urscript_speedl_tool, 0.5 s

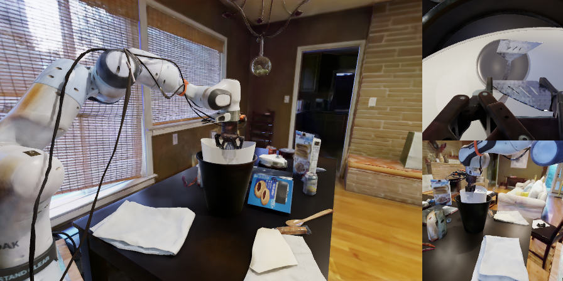R 89 270 948, 1 99 11, 94 2 -34, 57. Camera 538, 0 21 98, 100 -1 0

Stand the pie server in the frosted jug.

speedl(in_tool([-0.018, 0.000, 0.066, 0.02, -0.01, 0.03]), a=5)
rq_move(208)
